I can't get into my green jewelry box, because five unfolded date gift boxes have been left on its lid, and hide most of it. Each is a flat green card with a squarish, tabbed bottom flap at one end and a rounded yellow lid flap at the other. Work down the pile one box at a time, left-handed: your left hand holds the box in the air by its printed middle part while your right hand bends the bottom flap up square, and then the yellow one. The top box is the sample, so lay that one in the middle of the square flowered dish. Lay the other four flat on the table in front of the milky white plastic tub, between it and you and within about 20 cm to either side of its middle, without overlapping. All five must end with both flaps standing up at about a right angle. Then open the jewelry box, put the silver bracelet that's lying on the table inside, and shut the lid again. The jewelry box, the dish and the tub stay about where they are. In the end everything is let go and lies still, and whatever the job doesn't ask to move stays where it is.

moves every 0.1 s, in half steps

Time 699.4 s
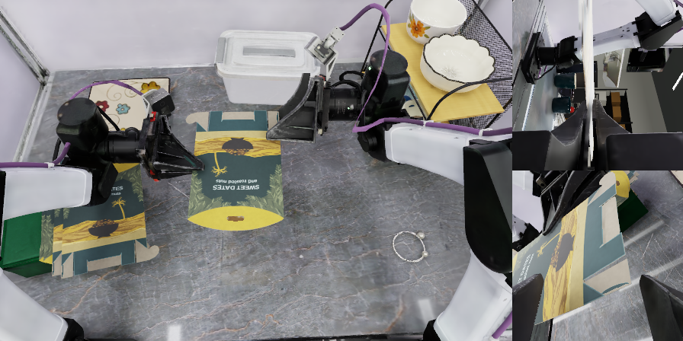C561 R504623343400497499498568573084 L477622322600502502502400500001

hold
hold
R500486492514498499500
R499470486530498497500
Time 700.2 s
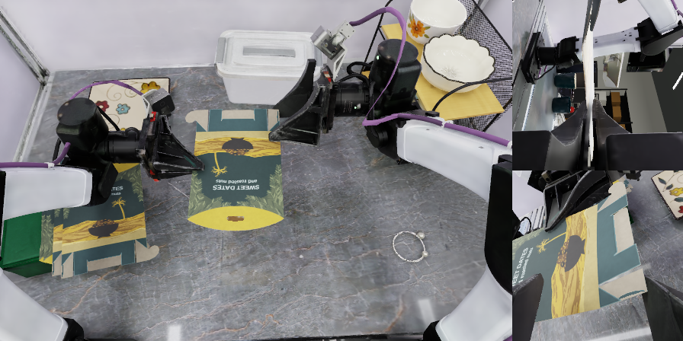C561 R505617341400499498498545589084 L477622322600502502502400500001

R496470458556498499500
R494486450550498498500
R495504444542498498500
R495512442536500498500
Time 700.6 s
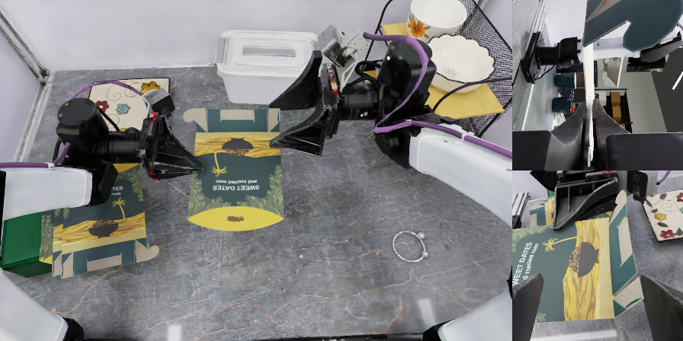C561 R505612336400499496496519598084 L477622322600502502502400500001

R497516448530500497500
R496514454526500497500
R498510468518502499500
R497510476508502498500
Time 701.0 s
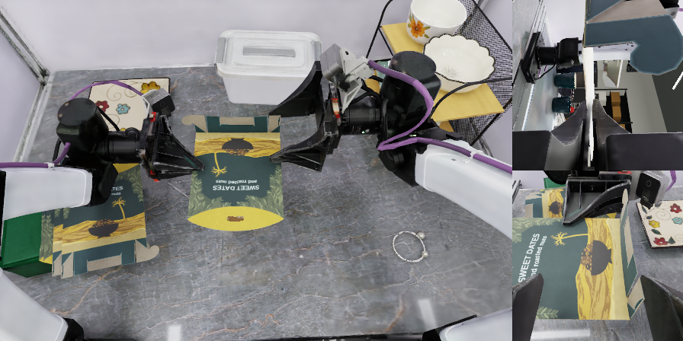C561 R504612332400500495495505600084 L477622322600502502502400500001

R497510486
R496506494
R496500504498502498500
R495492516500502498500
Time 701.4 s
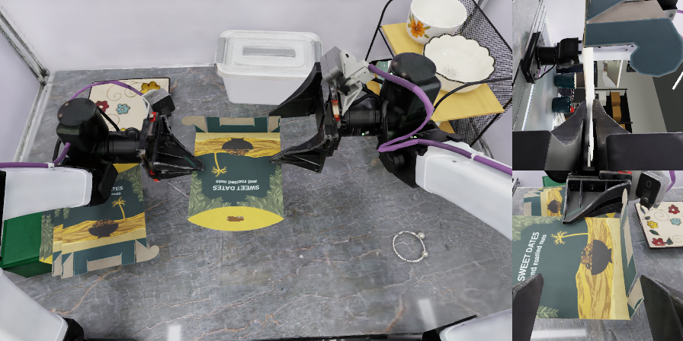C561 R504612331400500495495502600084 L477622322600502502502400500001

R495476516508502498500
R495468514518500499500
R493480482524500499500
R490486453532500498500
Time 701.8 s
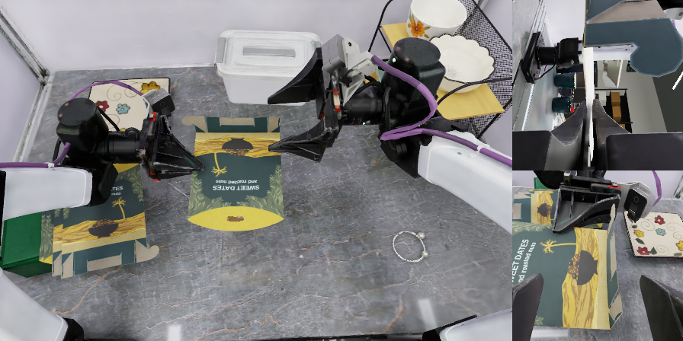C561 R504607334400500495496491600084 L477622322600502502502400500001

R490496423536500498500
R489508401536500498500
R492518418526502499500
R494530424524504497500
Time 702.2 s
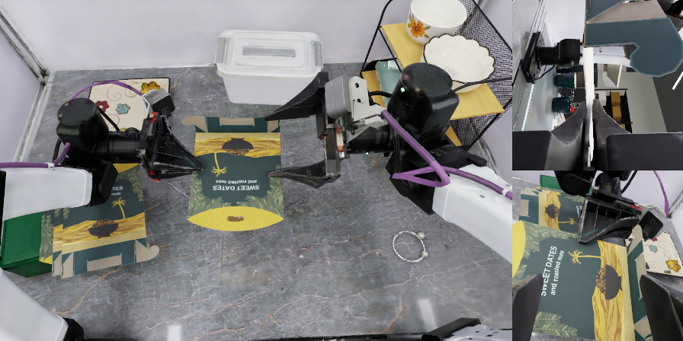C561 R502605321400500493493473596084 L477622322600502502502400500001

R493534428526506497500
R493532434524506499500
R492528426528504499500
R493530428530506499500
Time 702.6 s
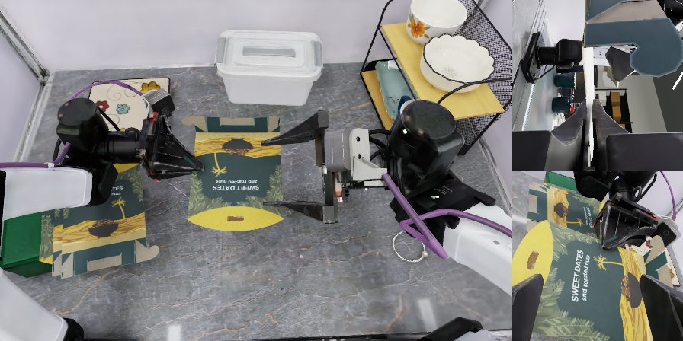C561 R501608309400501493493459591084 L477622322600502502502400500001

R495532444522506499500
R494540454520506499500
R493554470518508499500
R491574484514508499500
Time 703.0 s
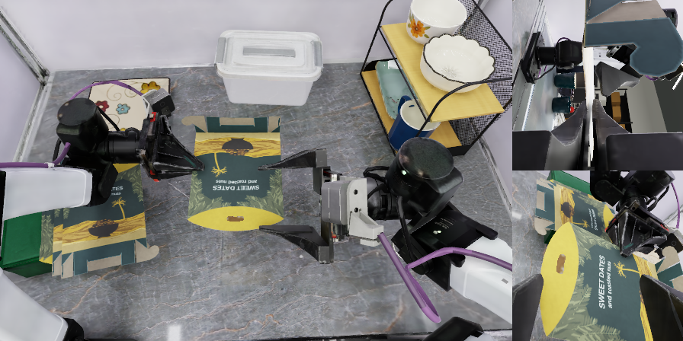C561 R500613301400502493493450586084 L477622322600502502502400500001

R488574493512506499500
R493550518510506500500
R494538532504506500500
R499518530492504502500
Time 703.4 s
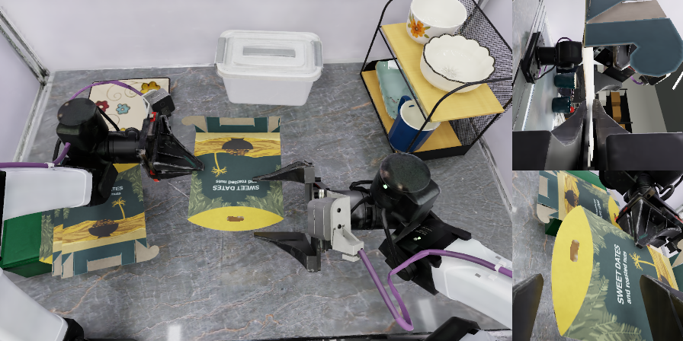C561 R498620303400503494493447584084 L477622322600502502502400500001

R501502526480502501500
R503484524466502502500
R499468518454502504500
R497474512442500501500
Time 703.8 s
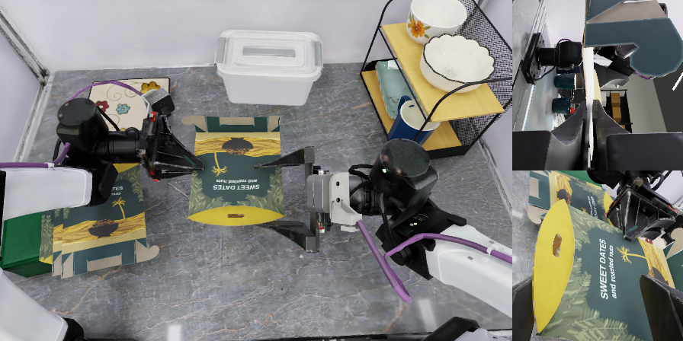C561 R498618307400502496495454588084 L477622322600502502502400500001

R499482514434500499500
R501496516432500497500
R501508516436500497500
R502512510444498497500
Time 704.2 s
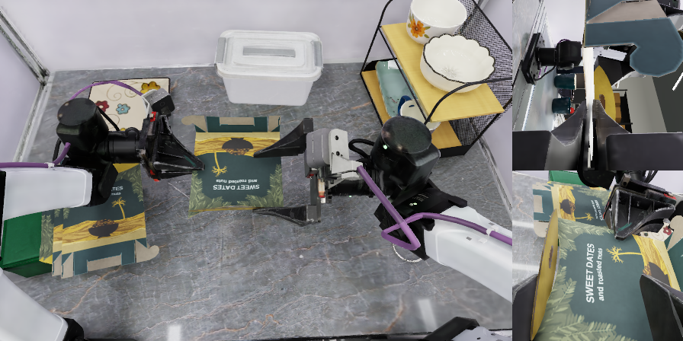C561 R498615311400501497497479598084 L477622322600502502502400500001

R500512508452498498500
R502508508460498498500
R502506510464498498500
R501506512468500498500
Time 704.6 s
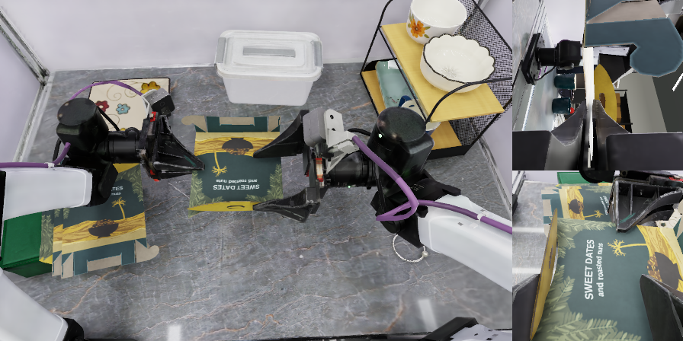C561 R498616313400501496496494600084 L477622322600502502502400500001

R500504508474500499500
R500504504480500499500
R500502500486500499500
R502504498488500499500
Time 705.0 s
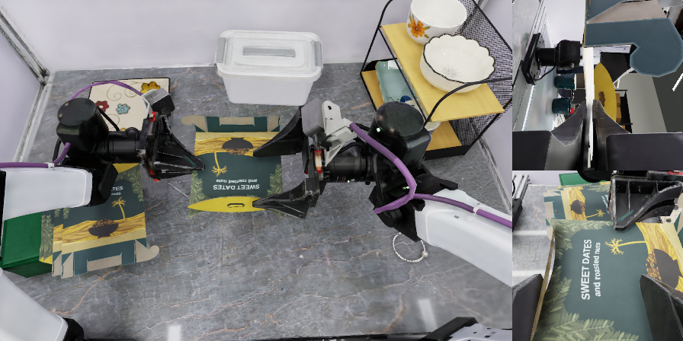C561 R498616314400501496496500600084 L477622322600502502502400500001

R502504498490500500500
R502504498490500500500
R500504498492500500500
hold
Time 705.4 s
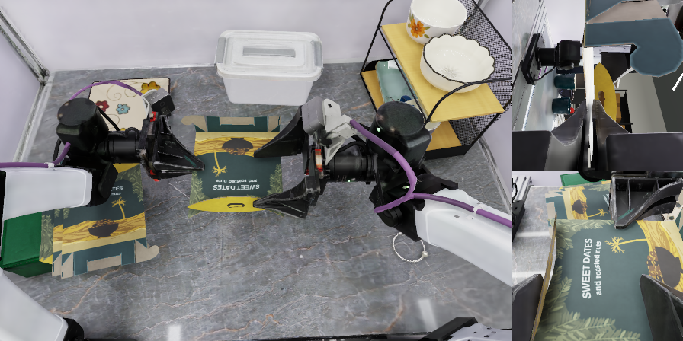C561 R498617314400501497497503600084 L477622322600502502502400500001

hold
hold
hold
hold
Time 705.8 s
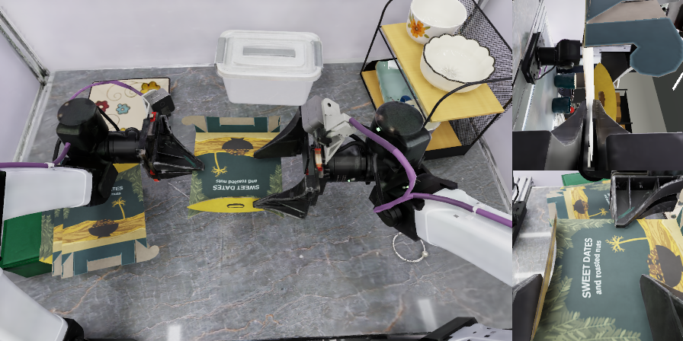C561 R498617314400501497497505600084 L477622322600502502502400500001

R497500472
R493498444500500502500
R495498446
R493494438
R494494450
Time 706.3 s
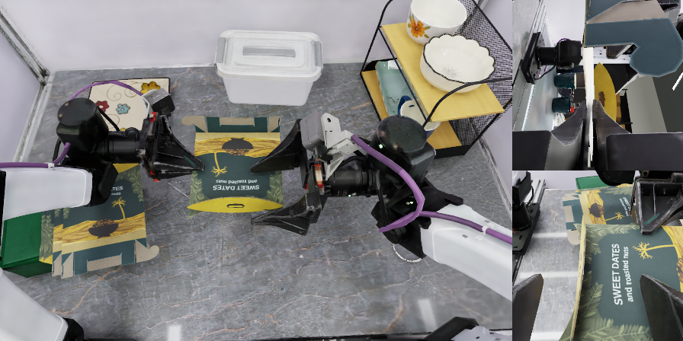C561 R497615306400500494494504600084 L477622322600502502502400500001

R495502448500506502500
R496506460498506502500
R499506470498508500500
R499506478498508500500
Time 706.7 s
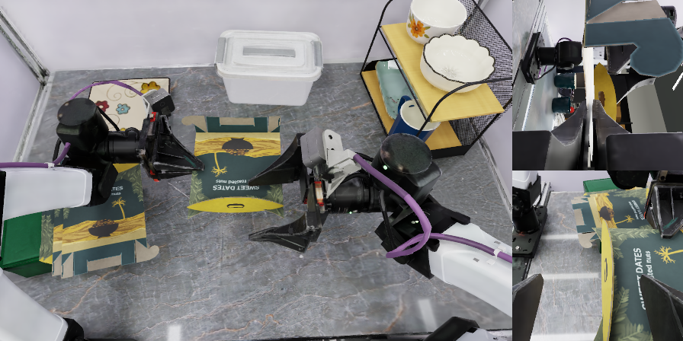C561 R496615300400499494494504600084 L477622322600502502502400500001

R499506474498506500500
R499508472498506500500
R501512478496506498500
R501514480496506498500
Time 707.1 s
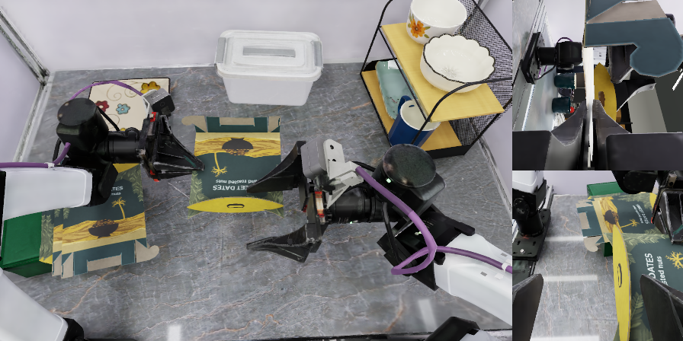C561 R496614297400498494494503600084 L477622322600502502502400500001

R503514480496506498500
R503516478496506498500
R503516482496506498500
R503514488496506498500
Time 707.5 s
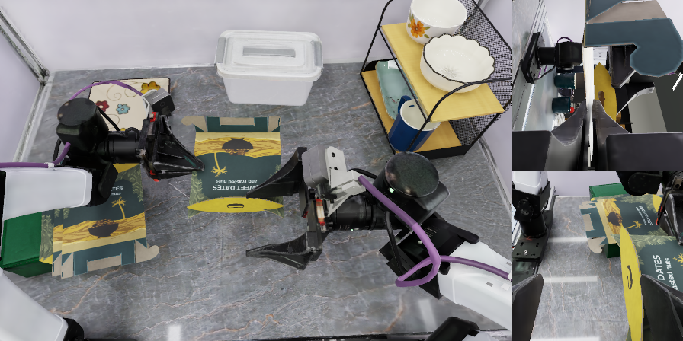C561 R496614295400497494494503600084 L477622322600502502502400500001

R504516494496506496500
R504518494496504496500
R504518494496504496500
R504516494
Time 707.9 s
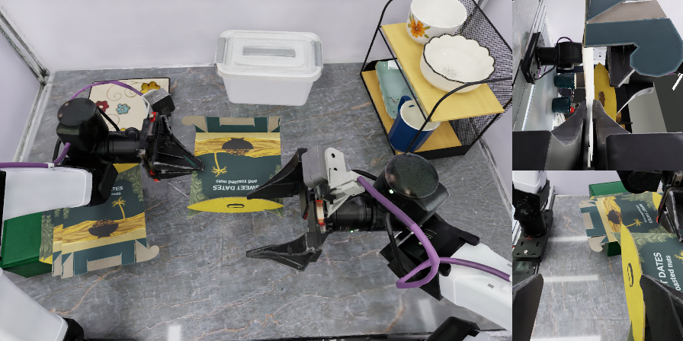C561 R496614294400498495495504600084 L477622322600502502502400500001

R502512494
R500508496
R500506500
R500504500
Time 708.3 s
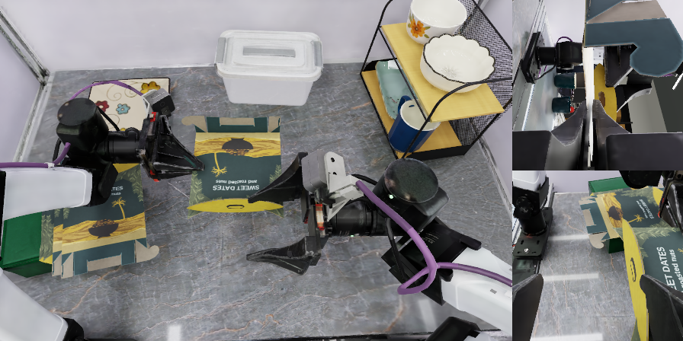C561 R496615294400499497497506600084 L477622322600502502502400500001

hold
hold
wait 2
R500486508
R497474516500502500500
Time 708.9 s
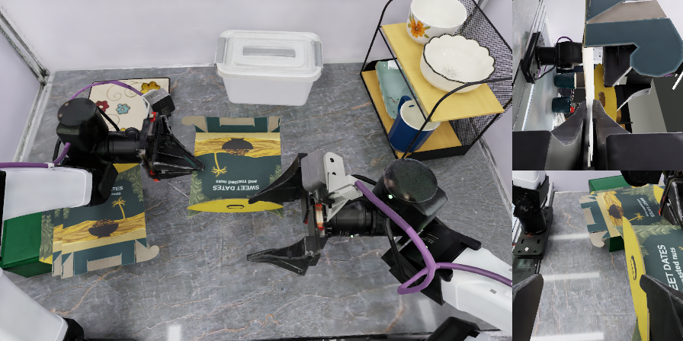C561 R496616294400500497497507600084 L477622322600502502502400500001

R503456520
R505434522
R509432524506502502500 L496500504500496502499
R511438521506502502500 L492502508498492502499
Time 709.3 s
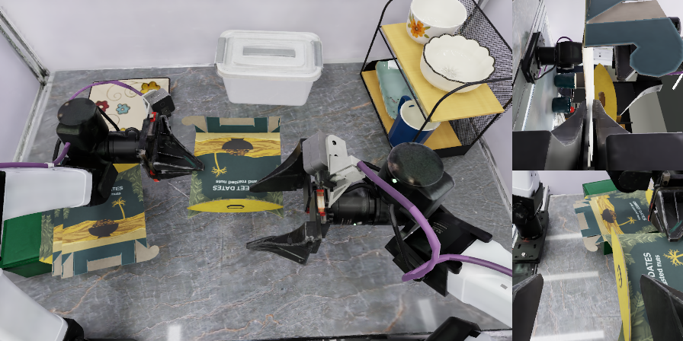C561 R497611297400500499499507600084 L477622322600502502502400500001

R501462518514496501500 L479506523496480506499
R489476521522494499500 L466512538492470508499
R474490533538490498500 L447520558487456511499
R462500542548490494500 L439528569483448513499
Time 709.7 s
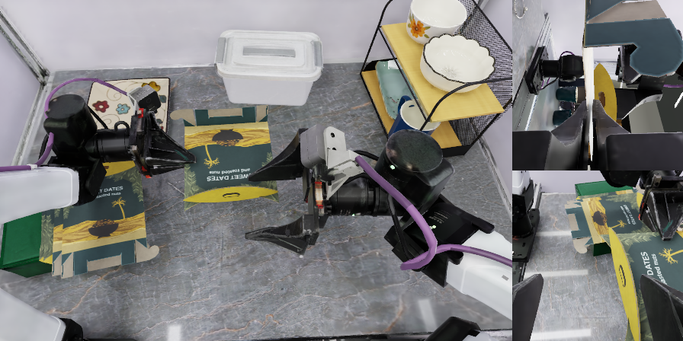C561 R495610300400502499499498600084 L472622327599504514504400502001

R454504546556486495500 L434534571481444513499
R450500546562486495500 L434536571481444515499
R448500544564484497500 L434538571479442515499
R448504544564484499500 L433540569479442515499
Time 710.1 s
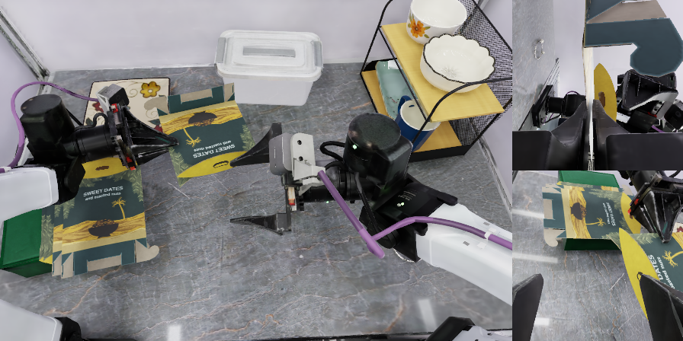C561 R489614307400508495493475596084 L463624337591512539508401510001

R446506543564482499500 L433540569479442515499
R444510543566482499500 L429540569479442515499
R442506541568480501500 L427540569481442517499
R442508539566480501500 L425536568481440517499
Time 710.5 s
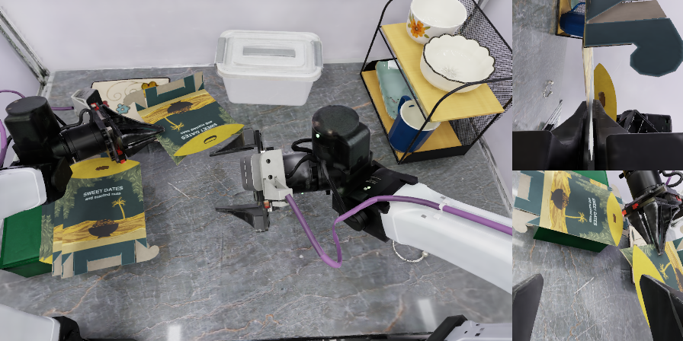C561 R481619314401513490485450585084 L454628346577522559511403522001

R442512535564480503500 L425532570483440517499
R440516533564480503500 L422528572483440515499
R440520531564478503500 L418524576483440515499
R438520531564478505500 L414518580485438515499
